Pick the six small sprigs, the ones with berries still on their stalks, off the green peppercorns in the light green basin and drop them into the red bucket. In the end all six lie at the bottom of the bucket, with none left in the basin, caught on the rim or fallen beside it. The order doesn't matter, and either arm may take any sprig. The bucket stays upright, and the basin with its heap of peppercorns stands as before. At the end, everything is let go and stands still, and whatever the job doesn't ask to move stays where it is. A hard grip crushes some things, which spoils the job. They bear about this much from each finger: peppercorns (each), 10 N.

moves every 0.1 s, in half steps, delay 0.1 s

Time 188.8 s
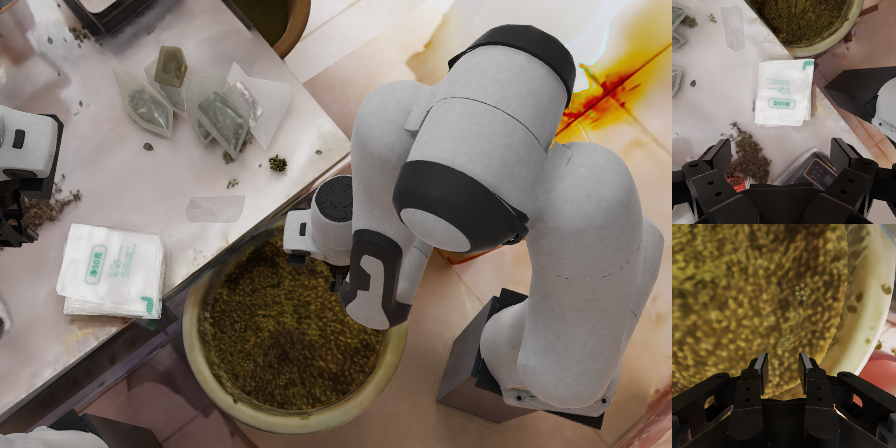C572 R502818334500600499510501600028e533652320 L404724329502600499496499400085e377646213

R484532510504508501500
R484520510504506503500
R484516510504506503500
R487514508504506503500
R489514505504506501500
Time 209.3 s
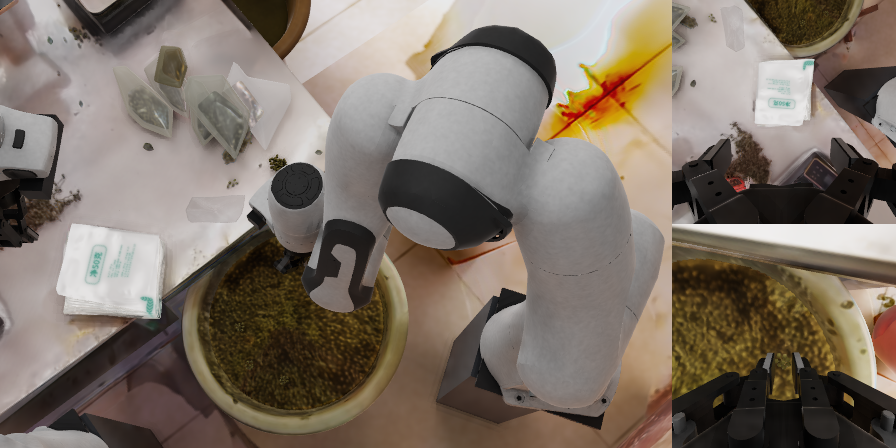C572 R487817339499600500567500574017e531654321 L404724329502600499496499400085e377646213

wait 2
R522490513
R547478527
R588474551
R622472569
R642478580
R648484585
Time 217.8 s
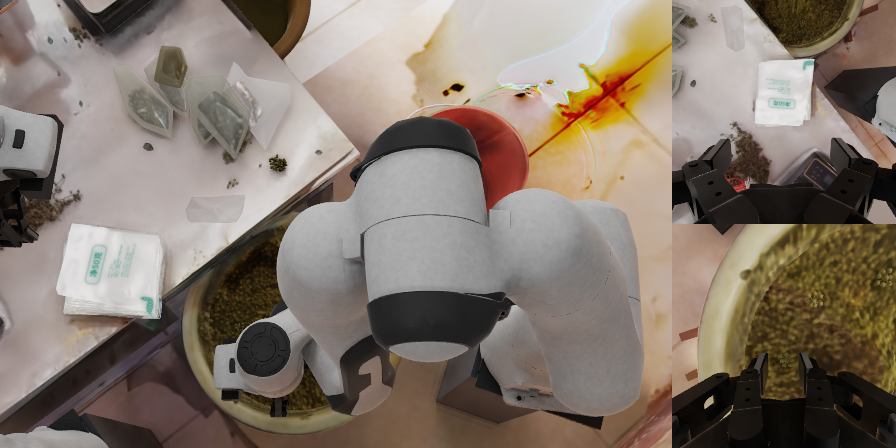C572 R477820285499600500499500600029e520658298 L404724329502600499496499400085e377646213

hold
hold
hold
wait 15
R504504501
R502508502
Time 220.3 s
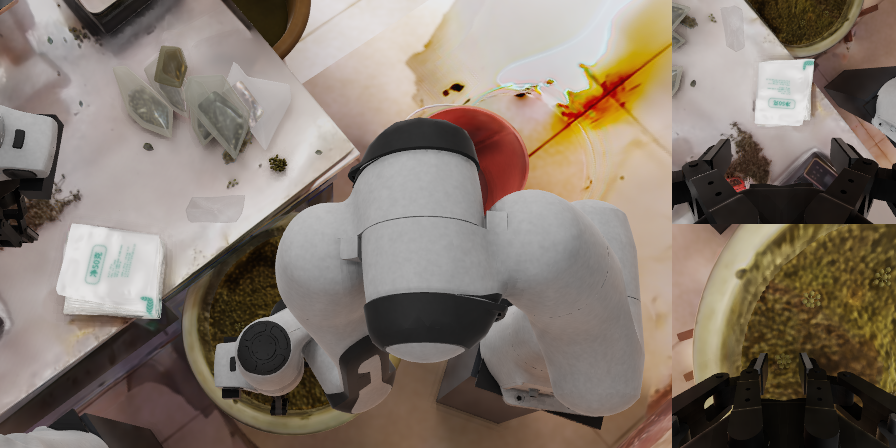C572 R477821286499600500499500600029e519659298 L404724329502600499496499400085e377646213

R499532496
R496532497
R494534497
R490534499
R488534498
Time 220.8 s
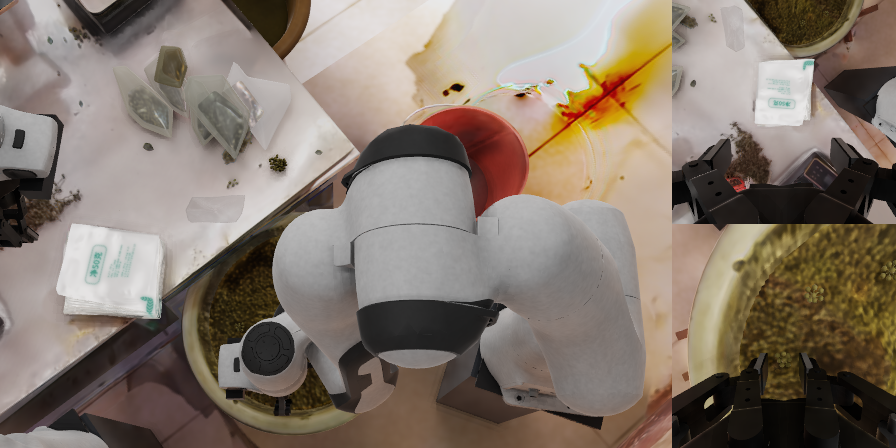C572 R478823286499600500499500600029e518660297 L404724329502600499496499400085e377646213

R488536498
R488538498
R500500500
hold
hold
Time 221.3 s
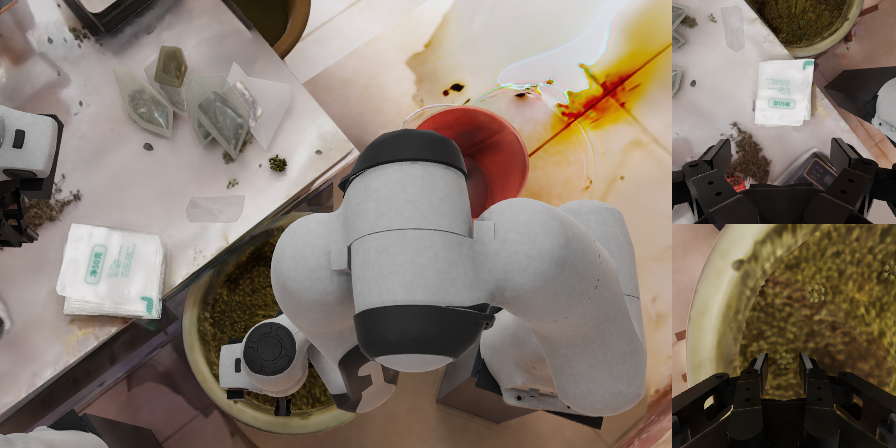C572 R478824286499600500499500600029e517661296 L404724329502600499496499400085e377646213

hold
hold
hold
R500502500500500500488
R500502500500500500488
R500502502500500500491
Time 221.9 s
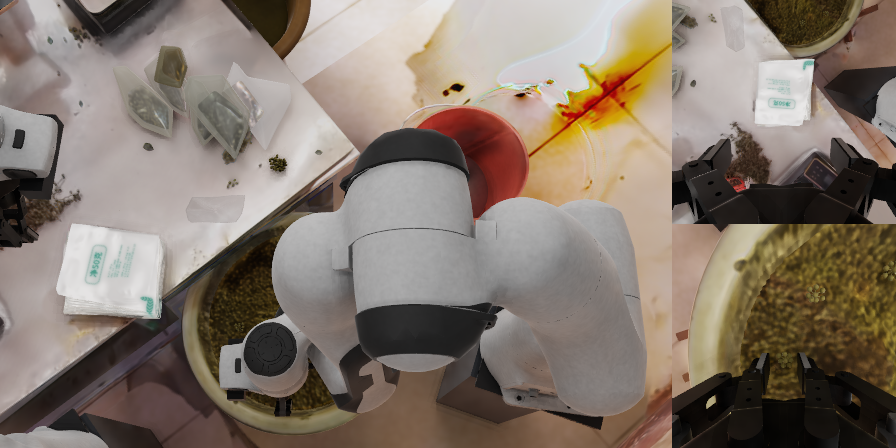C572 R478823286499600500499500600021e517660296 L404724329502600499496499400085e377646213

R501504504
R501492504
R502478502
R502456500
R500436500500498498500
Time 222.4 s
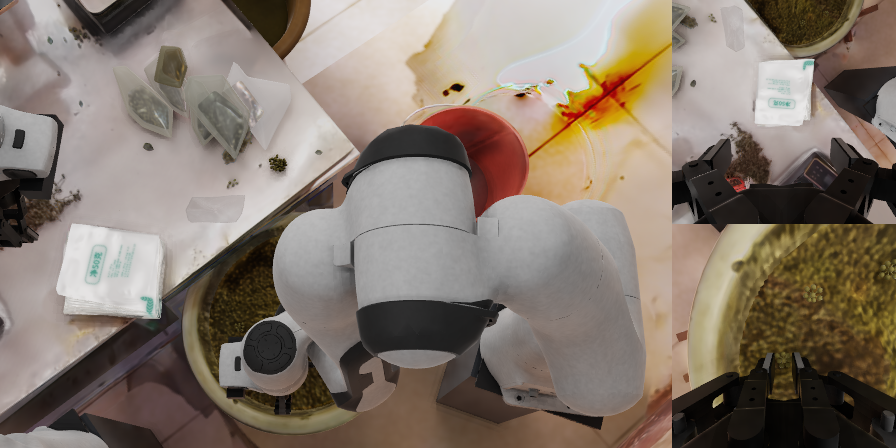C572 R478823286499600500500500600017e518660297 L404724329502600499496499400085e377646213

R500442500
R502454502
R506472503
R508486501
R506492499
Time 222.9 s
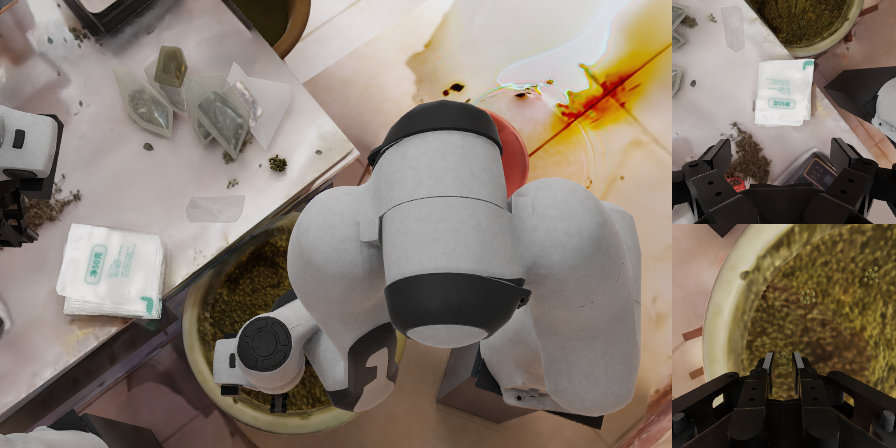C572 R478816286499600500501500600017e524655301 L404724329502600499496499400085e377646213

R504494499
R502494500
R500494500
R500496500
hold
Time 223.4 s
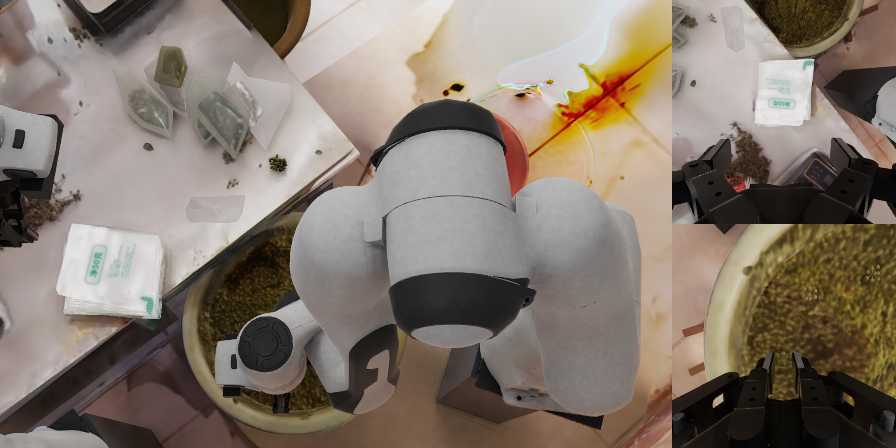C572 R478815286500600500499500600017e525654300 L404724329502600499496499400085e377646213

hold
hold
hold
R515486520
R532470543
R561456581
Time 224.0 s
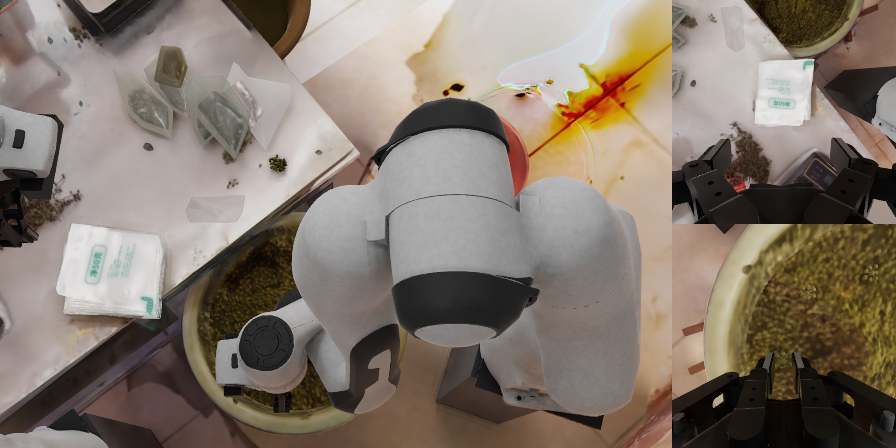C572 R479814287500600500498500600017e526653301 L404724329502600499496499400085e377646213

R583448613
R596450635
R600454641
R595464642
R590472640
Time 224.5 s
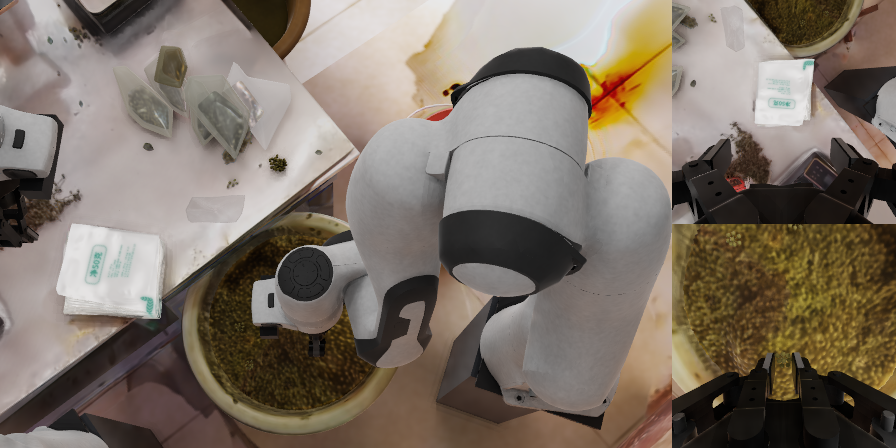C572 R494808310502600500499500600017e539646310 L404724329502600499496499400085e377646213

R586482637
R584490635499500506500
R587498631499500506500
R591506630501498506500
R598514627501498506500
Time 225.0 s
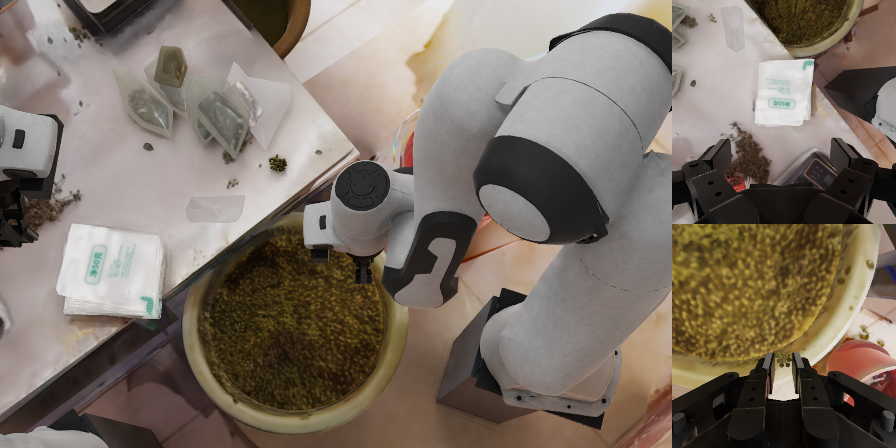C572 R513805337503600500500500600017e552643319 L404724329502600499496499400085e377646213

R602522623501498506500
R605536616499498506500
R607548614499498506500e532542607
R605564616497498506500e525558623
R603578617497498506500
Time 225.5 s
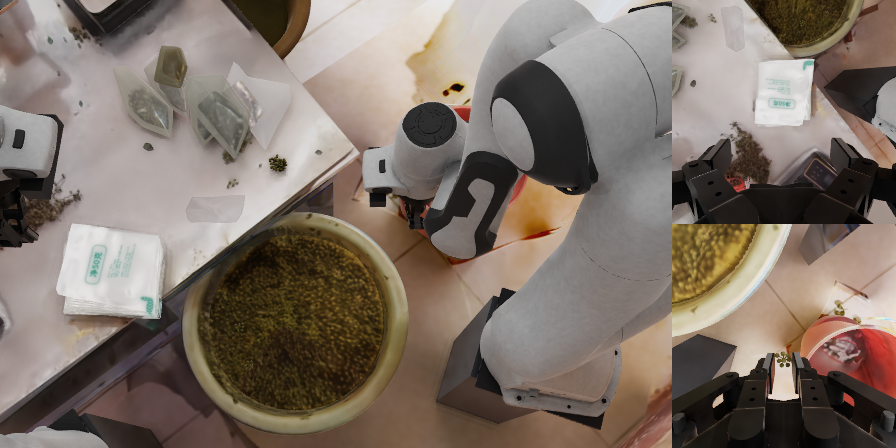C572 R535807360502600501500499600017e561645329 L404724329502600499496499400085e377646213

R594594620497498506500
R586608619499496506500
R575628615499496504500
R569644611499496504500
R550650588499494504500
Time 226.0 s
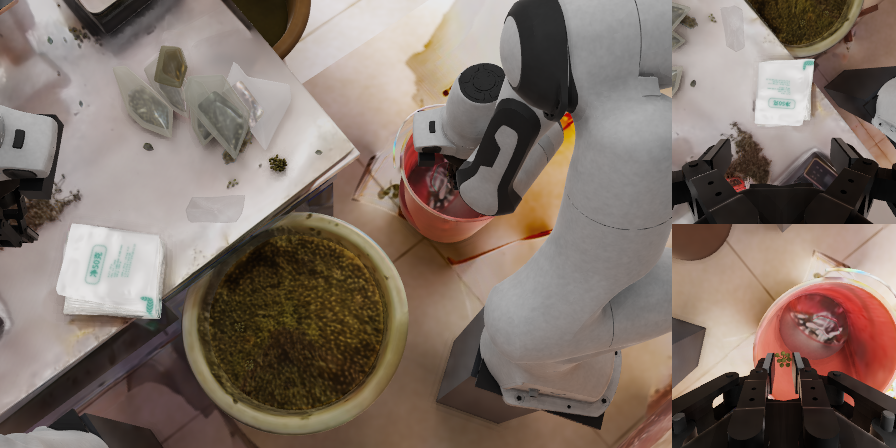C572 R555820381501600500501500600017e567656348 L404724329502600499496499400085e377646213

R535652569499494504500
R516632543499494504500
R504612529501496504500
R497576520503496505500
R498548516504496503500
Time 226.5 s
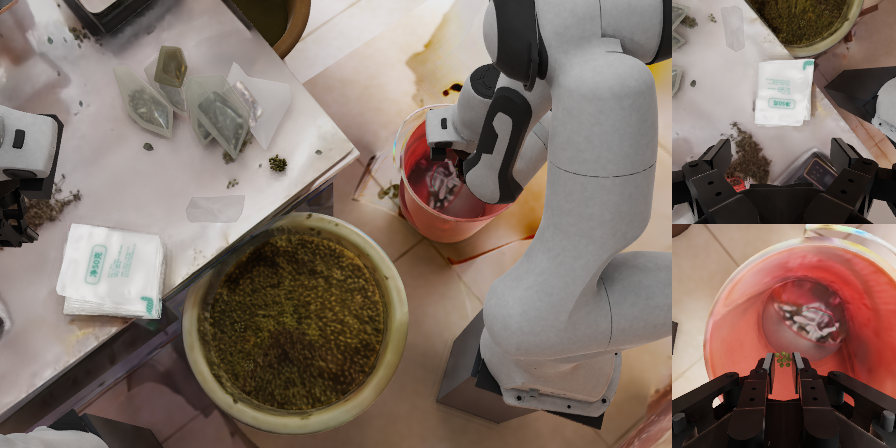C572 R561840390501600498500502600017e568674364 L404724329502600499496499400085e377646213

R498530514
R498518512
R498516512
R499516508
R499516506
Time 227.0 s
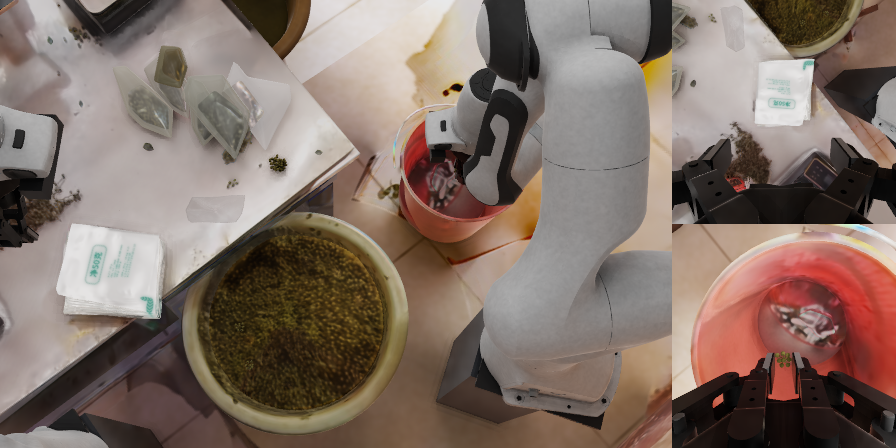C572 R561843391500600499499501600017e567679367 L404724329502600499496499400085e377646213

R498514502
R498510502
R498504502
hold
R500496500
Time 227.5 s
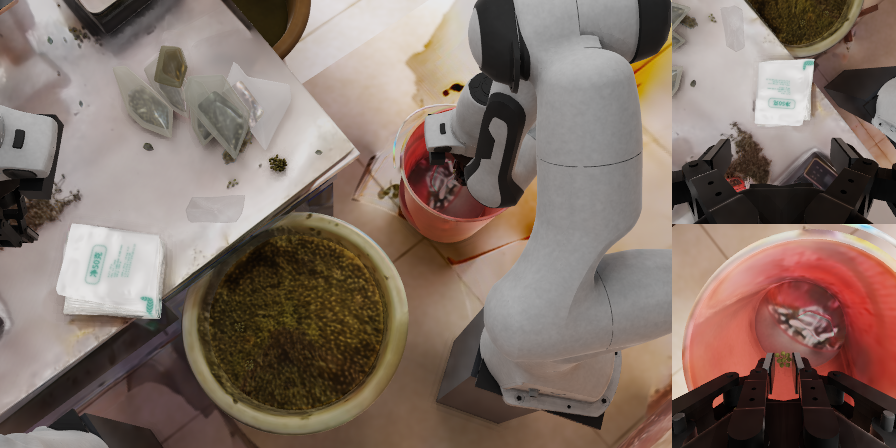C572 R561845392500600500498500600017e565681368 L404724329502600499496499400085e377646213

R500496500
R500496498
R500496498
R500496498
R500496498
R500496498
R500496498
R500496498
R500496498
R500496498
R500496498
R500496498
R500496498
R500490498500500500512
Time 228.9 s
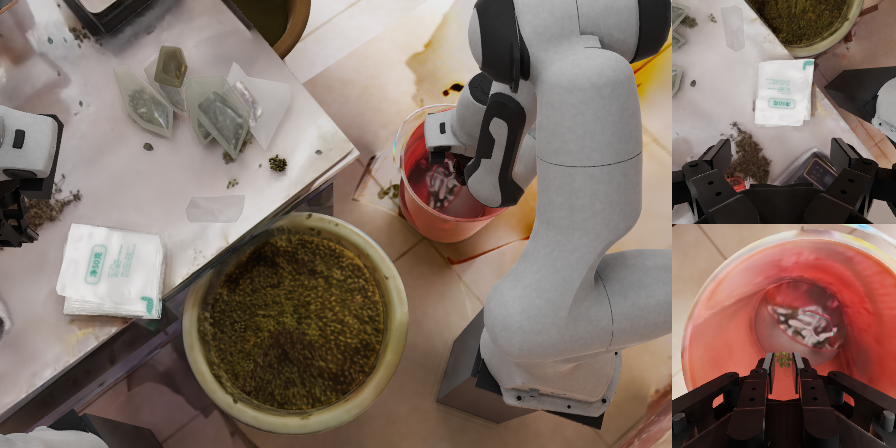C572 R561845392500600500499500600017e565681368 L404724329502600499496499400085e377646213

R500486500500500500512
R495460493500500500509
R489438488
R463406465498504500500
R439384443498506500500
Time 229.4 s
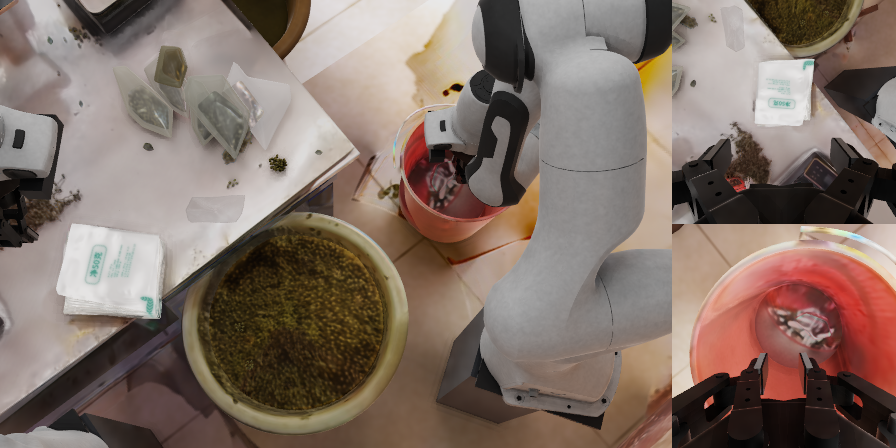C572 R560840391499600501499499600028e565676365 L404724329502600499496499400085e377646213

R415382417496506497500
R401388401497506495500
R390406390497506495500
R384420387497506495500
R384436387499506494500
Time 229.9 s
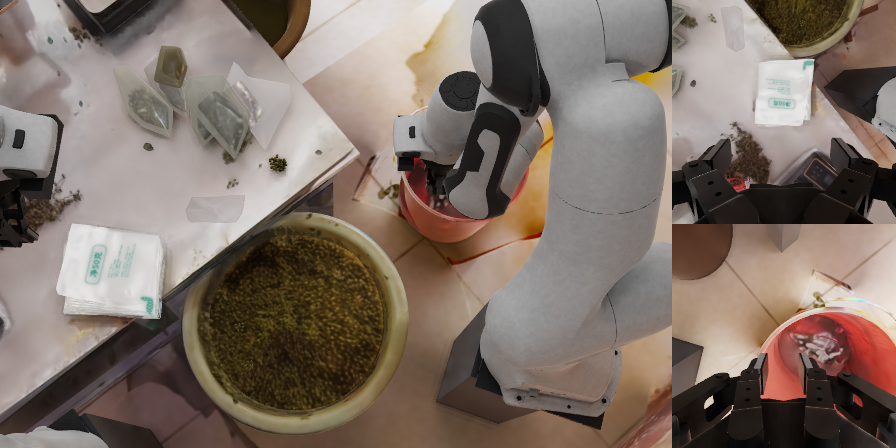C572 R541822377497600501501499600028e560659350 L404724329502600499496499400085e377646213

R386446391499506494500
R384454393499508494500
R381460395499508494500
R381466399501508496500
R381472401501508496500
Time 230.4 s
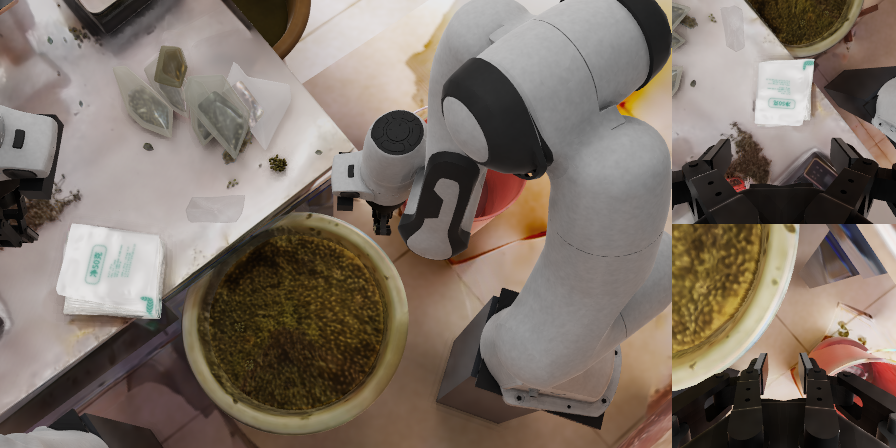C572 R517813355497600500504500600028e549650333 L404724329502600499496499400085e377646213

R378480402501508496500e467490449
R376484402499508494500e463498459
R371492407501508494500
R365498413501508496500
R361508410501508496500
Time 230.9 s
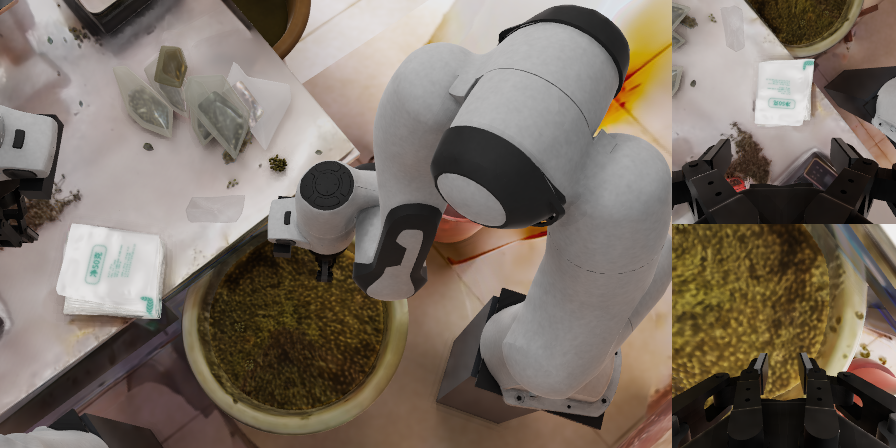C572 R493808335498600501507500600028e542648322 L404724329502600499496499400085e377646213

R358518406499508496500
R358538406497508495500
R356554405495508493500
R376574420495506493500
R394588435495506493500
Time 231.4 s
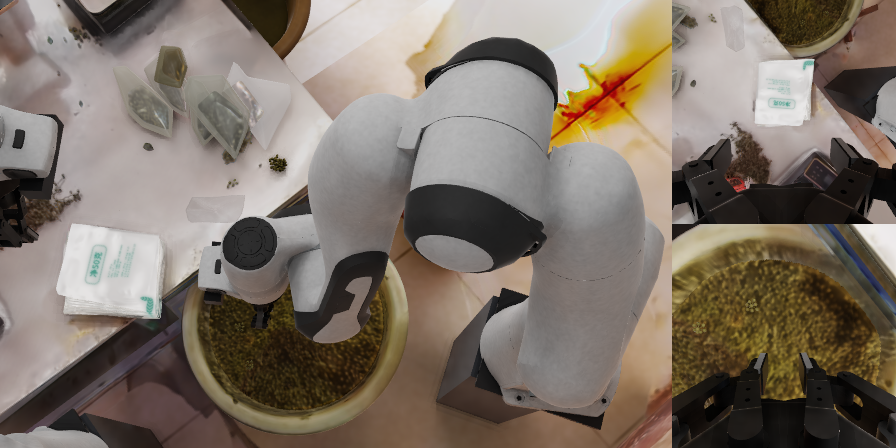C572 R468809317497600502510498599028e531652315 L404724329502600499496499400085e377646213

R427590460495504493500
R454588483497504494500
R472566500499504496500
R481546505
R483526504
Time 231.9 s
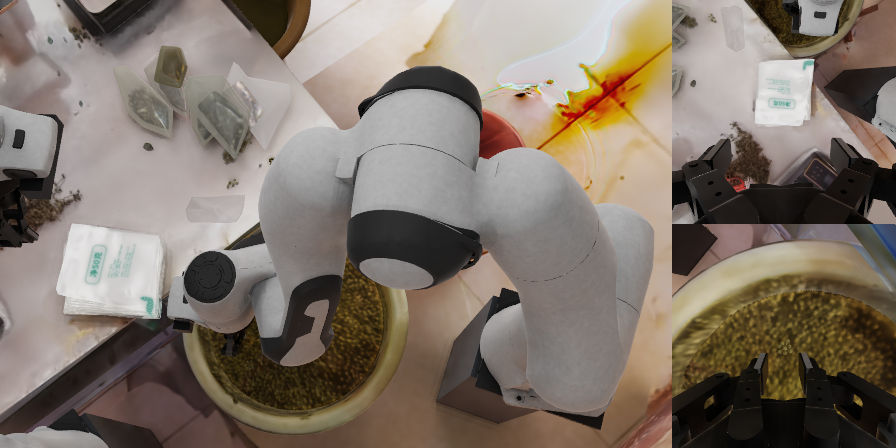C572 R459820309499600501511499599028e519662314 L404724329502600499496499400085e377646213

R484516502
R484514500
R486514500
R488514498
R492512499
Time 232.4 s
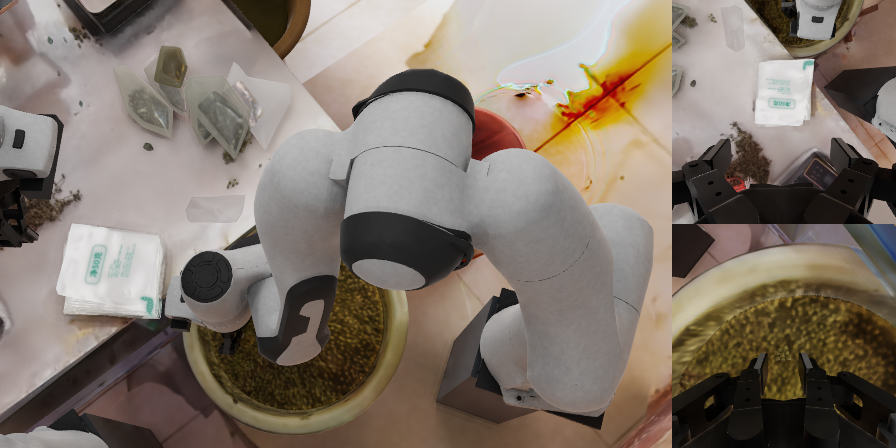C572 R457821310499600501512499599028e517664315 L404724329502600499496499400085e377646213

R496508499
R498504500
hold
hold
R500496500
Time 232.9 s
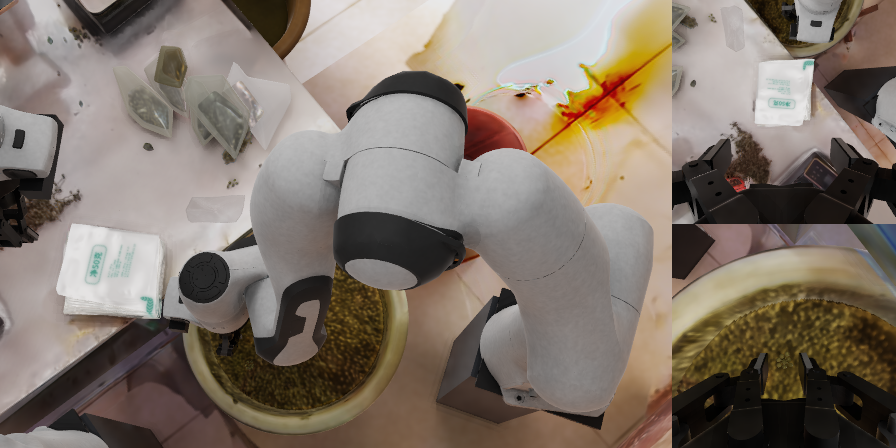C572 R456823310499600500512500599028e516666315 L404724329502600499496499400085e377646213

R502496500
R502496500
R502496500
R502496500
R502496500
R502496500
R502496500
R502496500
R502496500
R502496500
hold
hold
hold
R504500499
R504500499
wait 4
R500504502
R500508502
R500514502
R498518502
R498522502
R496526499
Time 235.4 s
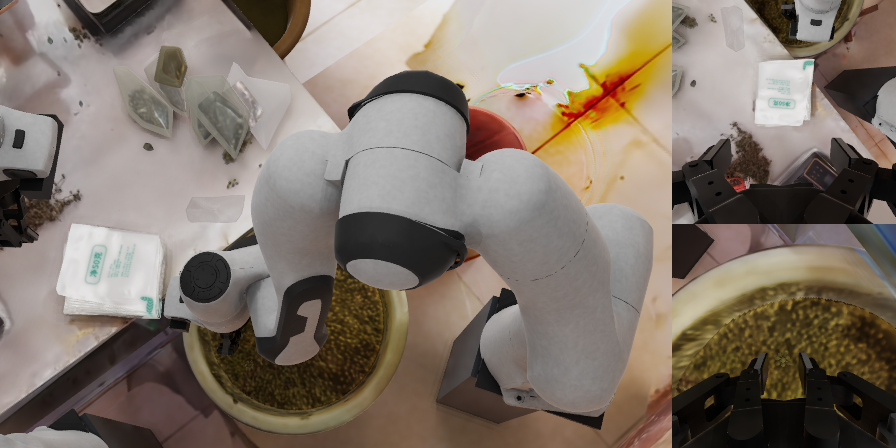C572 R457823310499600501512499599028e516665315 L404724329502600499496499400085e377646213

R496530499
R494532499
R492534499
R490534499
R488534500
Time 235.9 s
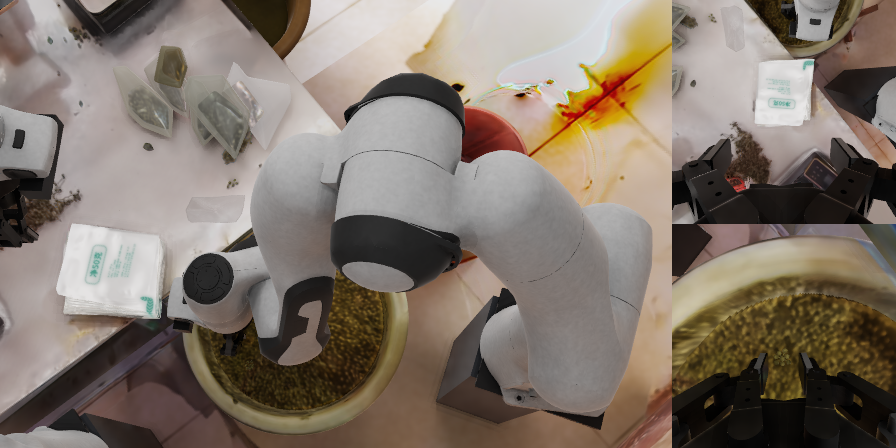C572 R458825310500600501512499599028e515666315 L404724329502600499496499400085e377646213

R486534500
R486536500
R486536500
R486540500
R500500500
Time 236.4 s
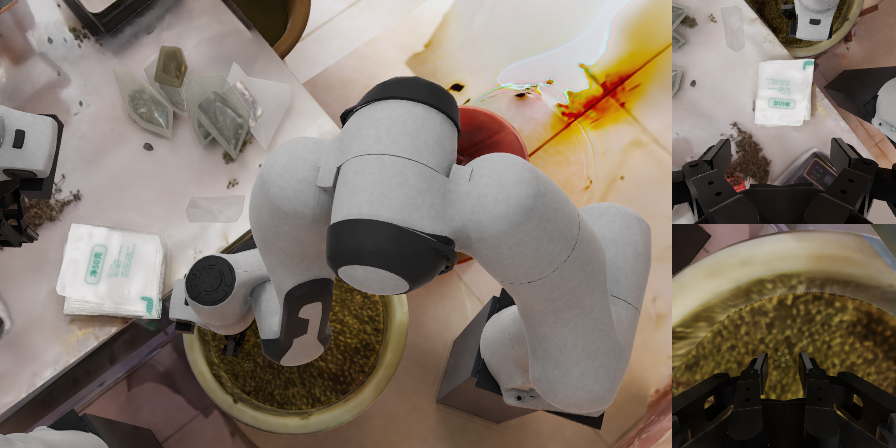C572 R458826310500600501512499599028e514667314 L404724329502600499496499400085e377646213

hold
hold
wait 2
R500500500500500500488
R500500500500500500488
R500500502500500500491
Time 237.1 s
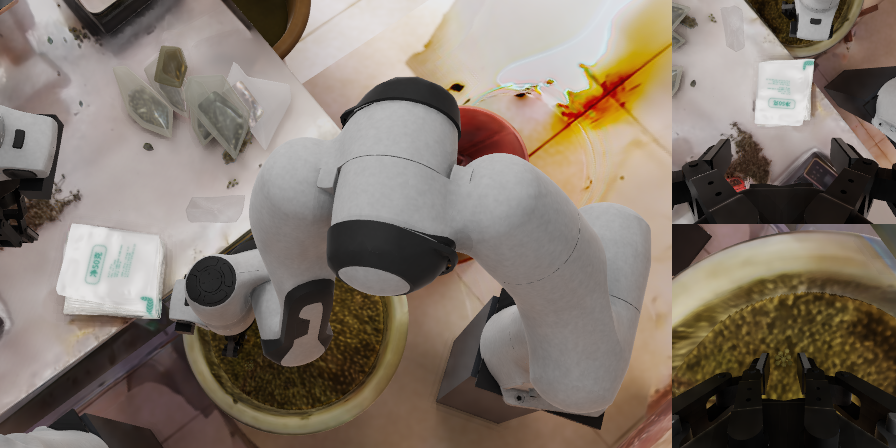C572 R458826309499600501512499599021e514667314 L404724329502600499496499400085e377646213

R501502504
R501488504
R501476504
R502454502
R500436498498500498500
R503444496
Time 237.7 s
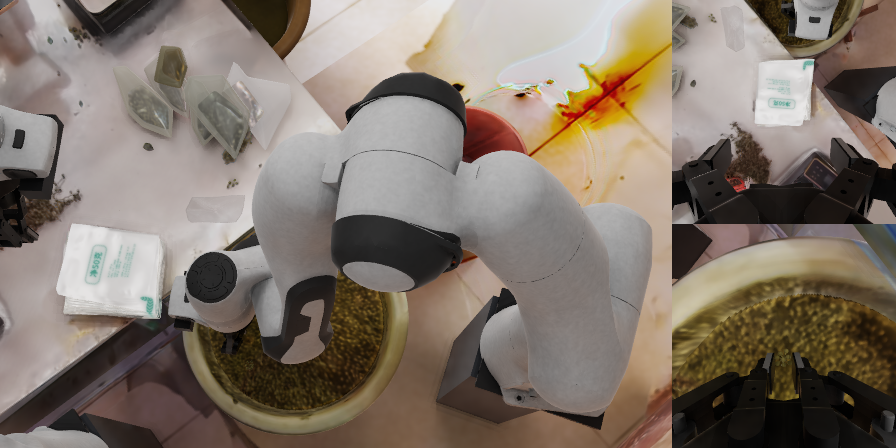C572 R458823310498600501513500599017e516665315 L404724329502600499496499400085e377646213

R505460497
R508478497
R511492493499496496500
R507498493
R503500496
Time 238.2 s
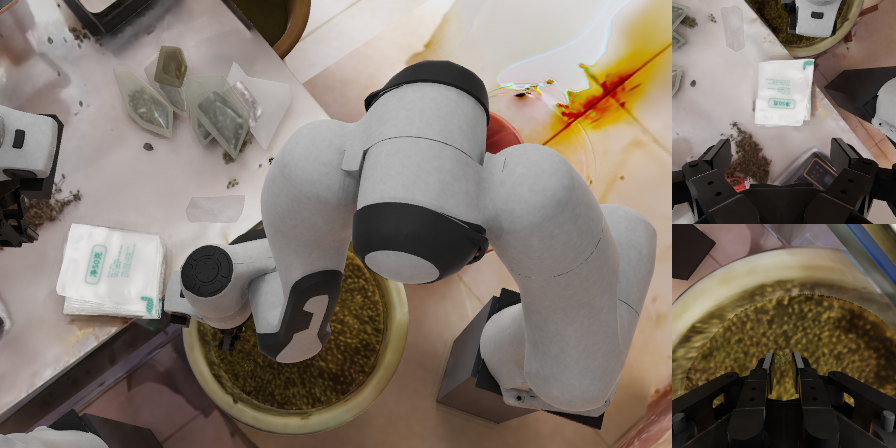C572 R458817310499600500513500599017e520661315 L404724329502600499496499400085e377646213

hold
hold
R496498501
R496498501
hold
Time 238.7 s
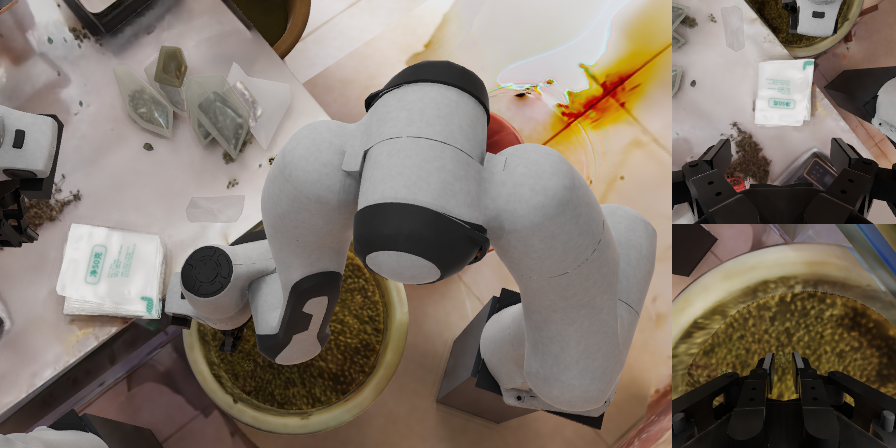C572 R458817310500600500512500599017e521661316 L404724329502600499496499400085e377646213

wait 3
R522488517
R548476535
R590466567
R625462588
R647464601
R655468604
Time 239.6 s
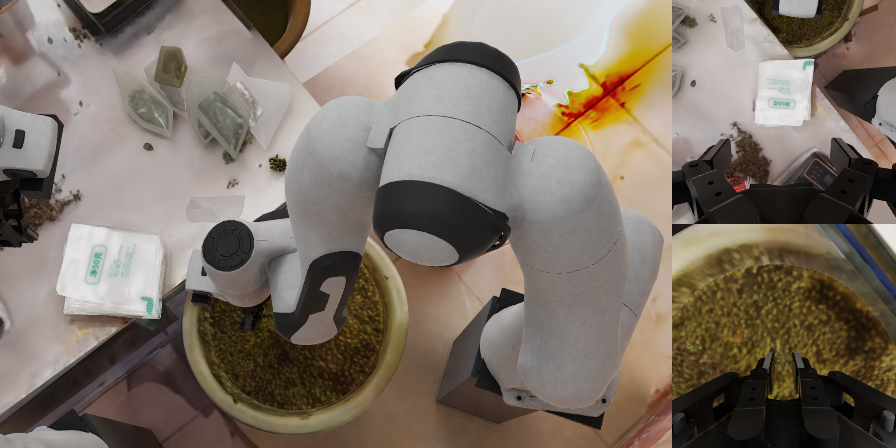C572 R470814320502600500513500599017e527656319 L404724329502600499496499400085e377646213

R655476602501498506500
R651480602501498506500
R648488599501498506500
R644494599501498506500
R642502600501496506500
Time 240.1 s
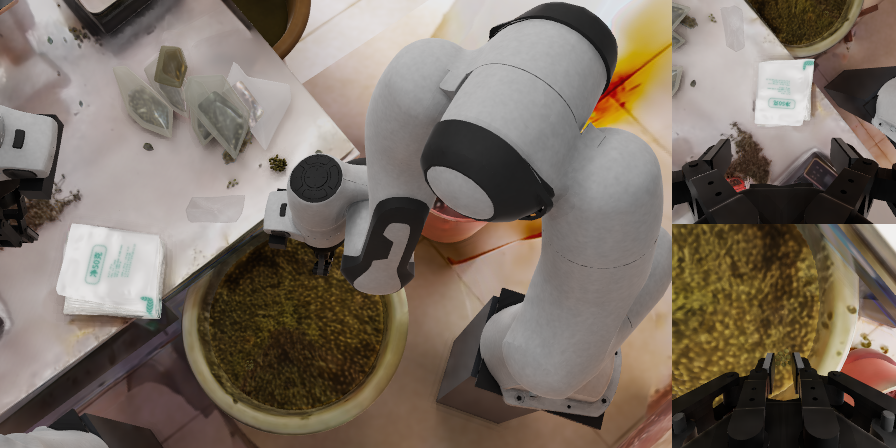C572 R499811342502600500514500599017e542650326 L404724329502600499496499400085e377646213

R640508600501496506500
R636516600501498508500
R633522601499498508500
R629536601499498506500
R627548602499498506500
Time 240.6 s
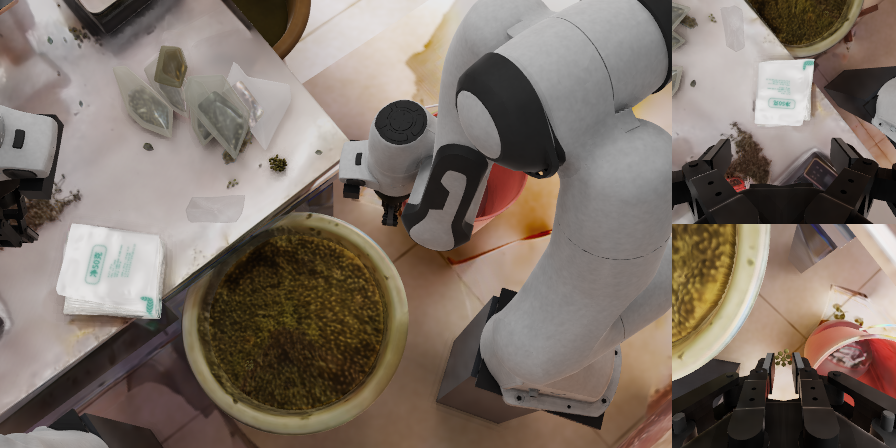C572 R527812363502600500514499599017e554650335 L404724329502600499496499400085e377646213

R619568603499496506500
R615582605499496506500
R605606601499496506500
R599624599499496506500
R574636579499496506500
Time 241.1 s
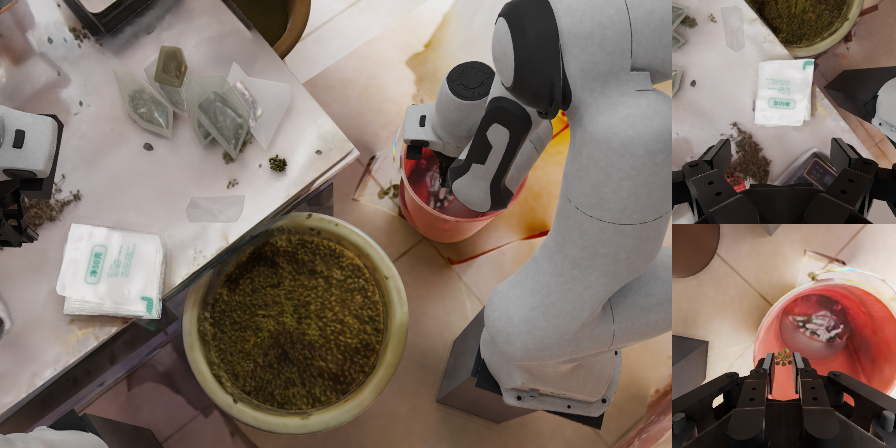C572 R553821382502600500514500599017e566658350 L404724329502600499496499400085e377646213

R550642559501496506500
R523628538501496506500
R505610521501494504500
R494576513501494504500
R492546511504494503500
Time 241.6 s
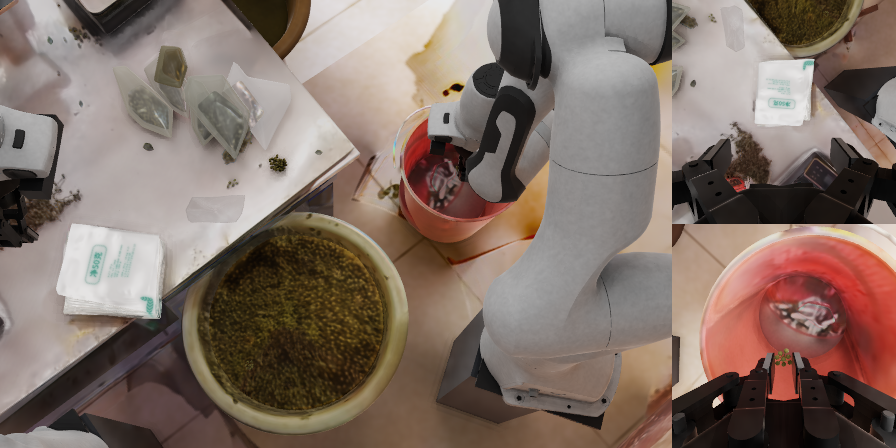C572 R562840391500600498515501599017e569675365 L404724329502600499496499400085e377646213

R495526509504496503500
R495514507
R497510506
R497510504
R498512502
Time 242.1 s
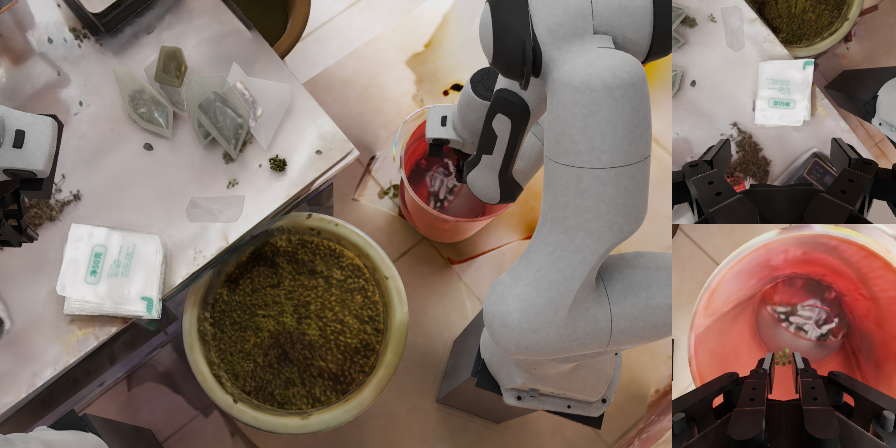C572 R562843392500600499513501599017e568679367 L404724329502600499496499400085e377646213

R498510500
R498508500
R498504500
hold
hold
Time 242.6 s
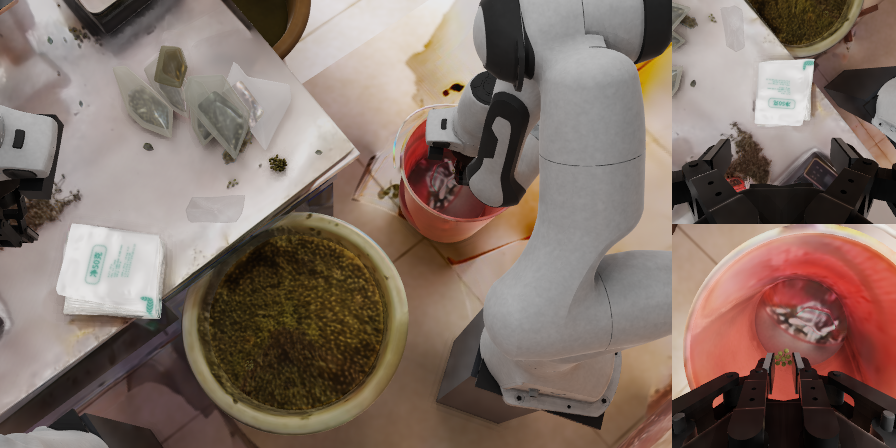C572 R561845392499600500512500599017e566681368 L404724329502600499496499400085e377646213

hold
hold
hold
R500492500500500500512
R500486500500498500512
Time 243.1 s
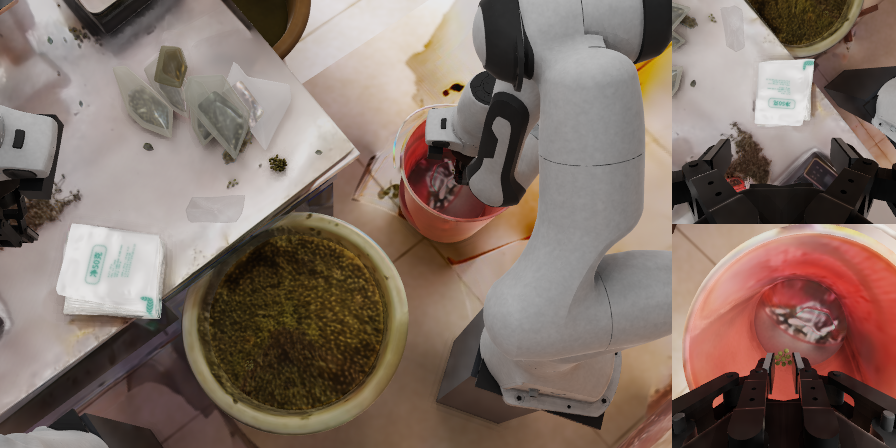C572 R561845392499600500513500599018e566681368 L404724329502600499496499400085e377646213

R493458493500498500509
R488428486
R461394458500498500500
R437366429498496498500
R414364395497496495500
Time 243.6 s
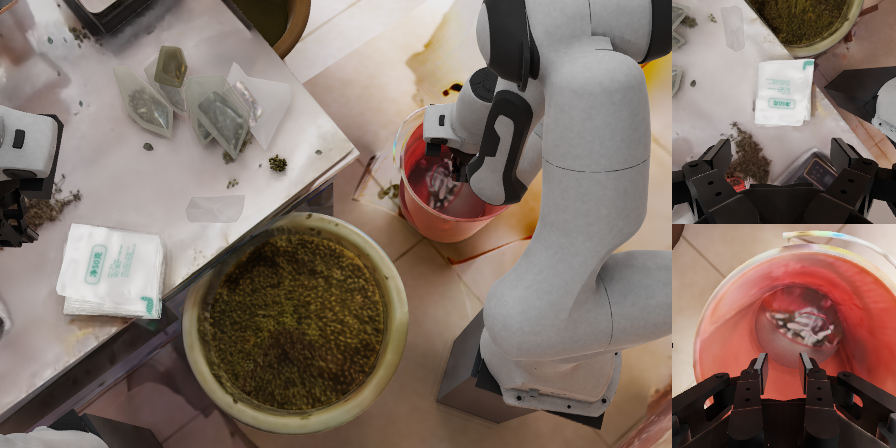C572 R558839391497600501511499599028e566675364 L404724329502600499496499400085e377646213

R400370375497494495500
R392386362497494494500
R393402356497494494500
R395418356497496494500
R398430359499498494500
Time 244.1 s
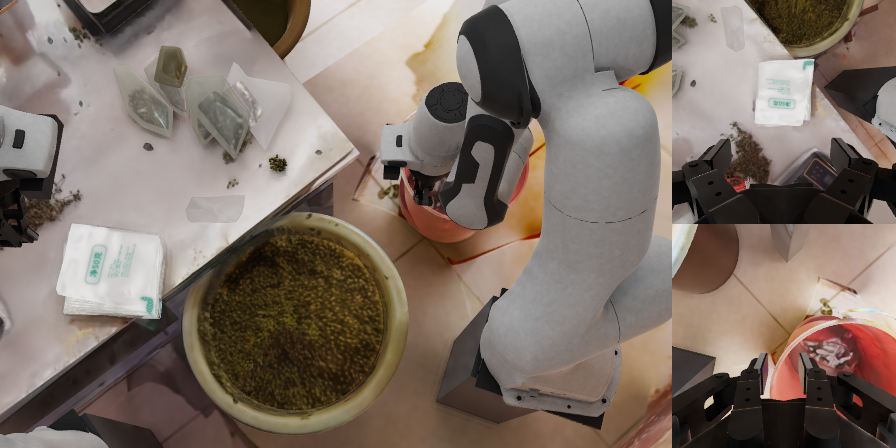C572 R536820371496600500506500600028e556657347 L404724329502600499496499400085e377646213

R398440363499498494500
R398448363499496494500
R396454364501496494500
R397460369501496494500
R399468371501498492500e484476427
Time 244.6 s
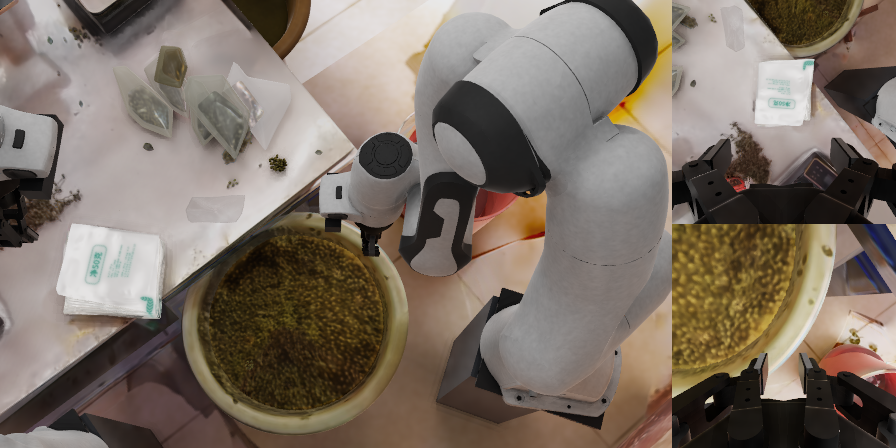C572 R511812345496600499503501600028e546649329 L404724329502600499496499400085e377646213

R399474373501498492500
R396482379503496492500
R391488384503496494500
R387498381503496494500
R386508379501496494500
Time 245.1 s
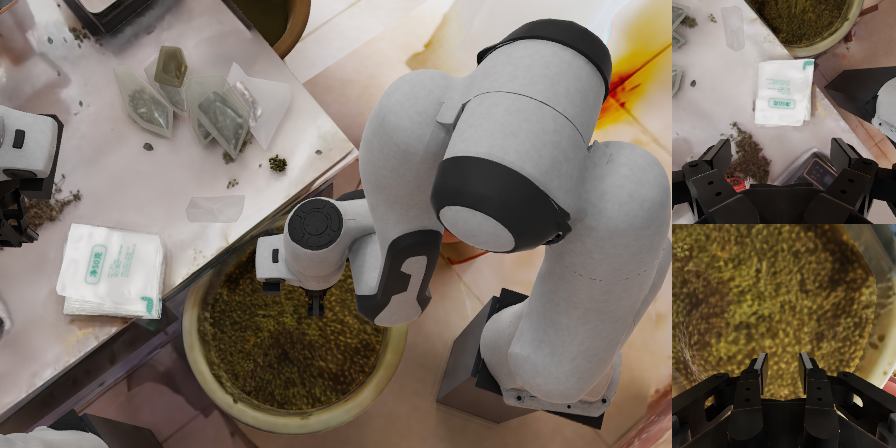C572 R489808320496600500500500600028e539648317 L404724329502600499496499400085e377646213

R386528379499496492500
R385544381499498492500
R401564399499500492500
R417578416499500492500
R448582450499500492500
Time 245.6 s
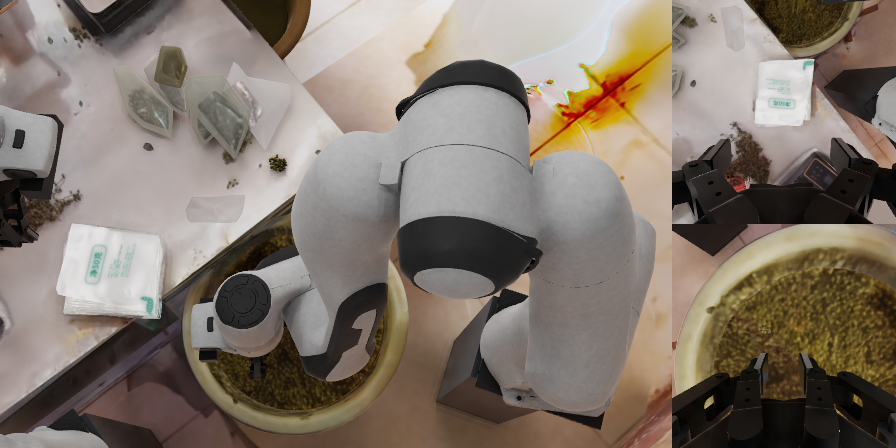C572 R467811297496600500497500600028e527654310 L404724329502600499496499400085e377646213

R471580478501502492500
R488556500501502492500
R495534507
R497514508
R499504506
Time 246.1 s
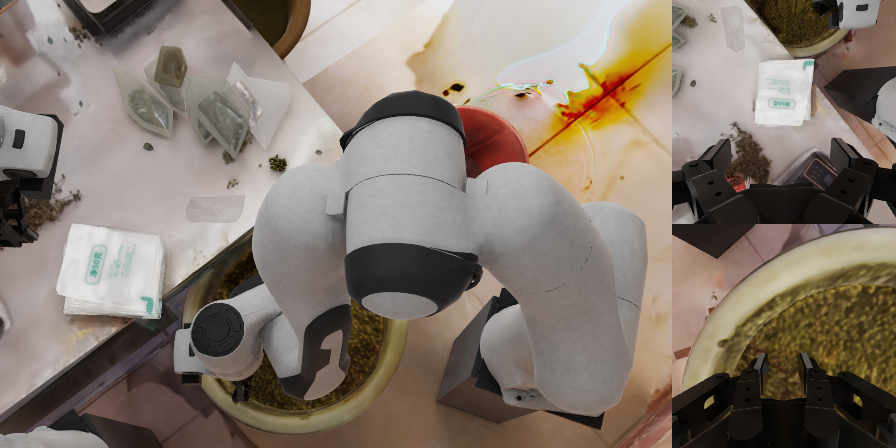C572 R461821291499600499498501600028e516663308 L404724329502600499496499400085e377646213

R501500504
R503500505
R503500505
R503500505
R504500503
hold
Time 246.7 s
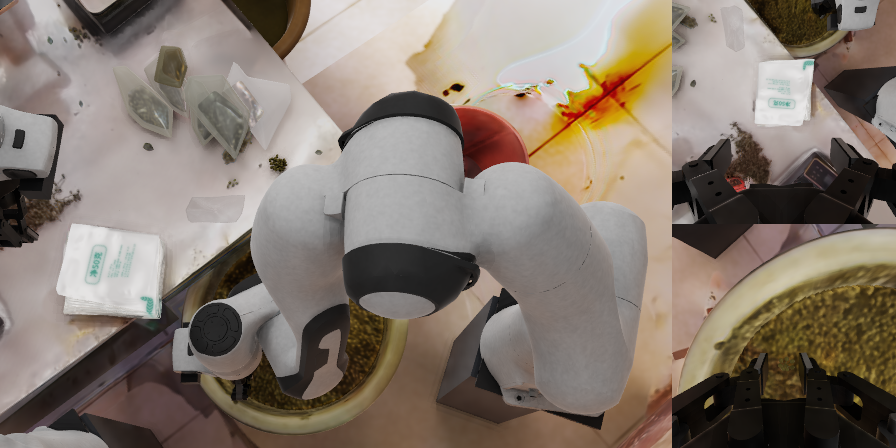C572 R461822292499600500498500600028e516663308 L404724329502600499496499400085e377646213

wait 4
R500504500
R502508500
R504512503
R506516503
R504520503
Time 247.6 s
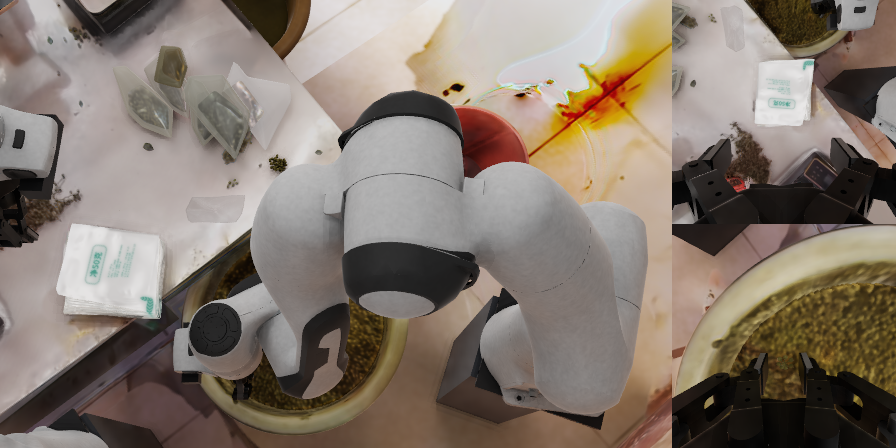C572 R462822292500600500497500600028e516664308 L404724329502600499496499400085e377646213

R502522502
R498522502
R496522499
R494522499
R494526499
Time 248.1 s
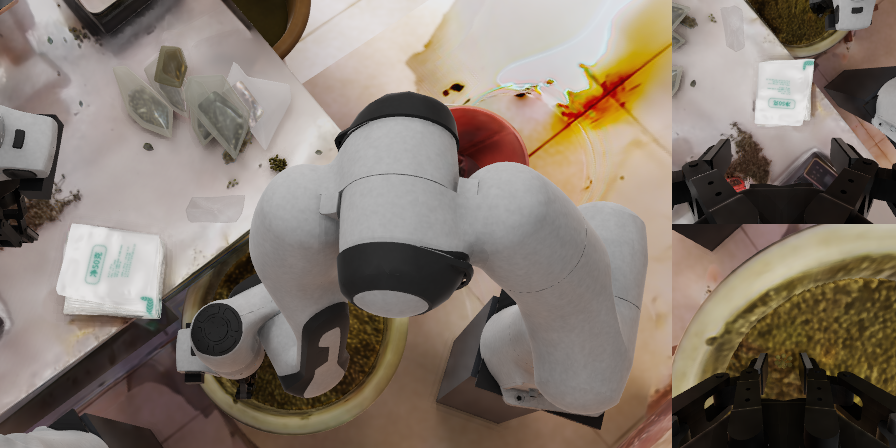C572 R463824293501600500497500600028e515665309 L404724329502600499496499400085e377646213

R494530499
R500500500500500500500
hold
hold
hold
R500500500500500500488
